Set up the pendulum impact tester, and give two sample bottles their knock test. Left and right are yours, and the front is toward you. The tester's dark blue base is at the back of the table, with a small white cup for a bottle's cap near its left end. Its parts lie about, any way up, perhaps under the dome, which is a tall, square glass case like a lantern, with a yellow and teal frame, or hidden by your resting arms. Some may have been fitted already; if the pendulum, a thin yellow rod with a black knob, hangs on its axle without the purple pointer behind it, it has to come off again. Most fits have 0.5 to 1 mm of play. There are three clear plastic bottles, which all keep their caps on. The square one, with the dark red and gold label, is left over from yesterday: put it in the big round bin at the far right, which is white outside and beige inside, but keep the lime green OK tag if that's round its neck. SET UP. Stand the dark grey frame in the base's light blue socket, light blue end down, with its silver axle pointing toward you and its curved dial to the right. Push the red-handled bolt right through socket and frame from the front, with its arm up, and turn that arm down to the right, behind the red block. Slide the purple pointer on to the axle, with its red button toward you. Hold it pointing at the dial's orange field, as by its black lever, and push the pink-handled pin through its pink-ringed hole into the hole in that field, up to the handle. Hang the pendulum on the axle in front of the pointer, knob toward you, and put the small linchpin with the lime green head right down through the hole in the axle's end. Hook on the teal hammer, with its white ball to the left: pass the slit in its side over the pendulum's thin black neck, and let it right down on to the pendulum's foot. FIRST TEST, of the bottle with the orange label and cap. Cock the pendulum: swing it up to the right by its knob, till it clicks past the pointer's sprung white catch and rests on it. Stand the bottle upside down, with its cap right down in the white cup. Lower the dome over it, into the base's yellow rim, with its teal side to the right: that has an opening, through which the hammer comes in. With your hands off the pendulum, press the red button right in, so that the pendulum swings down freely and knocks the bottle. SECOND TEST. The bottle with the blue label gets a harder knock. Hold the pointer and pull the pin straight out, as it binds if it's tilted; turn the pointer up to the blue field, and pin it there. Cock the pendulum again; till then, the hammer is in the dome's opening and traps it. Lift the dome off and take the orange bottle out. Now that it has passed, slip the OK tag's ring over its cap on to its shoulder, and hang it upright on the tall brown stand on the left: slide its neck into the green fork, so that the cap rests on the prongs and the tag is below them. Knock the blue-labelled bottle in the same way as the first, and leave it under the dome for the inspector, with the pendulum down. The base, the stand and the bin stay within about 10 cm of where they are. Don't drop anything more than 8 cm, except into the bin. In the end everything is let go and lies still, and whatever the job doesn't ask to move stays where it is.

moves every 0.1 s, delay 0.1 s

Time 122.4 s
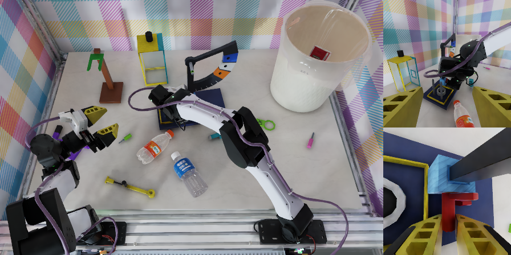C559 R498728402528576558588456515016 L442675364578494562562496421063

R499500501501500501511
R504504492497500497500
R506507485494499494500
R506507484494499494500
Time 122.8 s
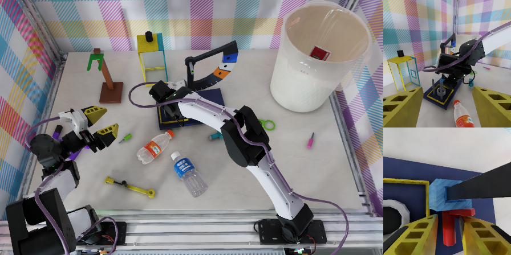C559 R496726406525574562591460512027 L442675364578494562562496421063

R506507484494499494500
R506507484494499494500
R506507485494499494500
R508507487494499494500
R507507488495499495500
R505506490496499496500
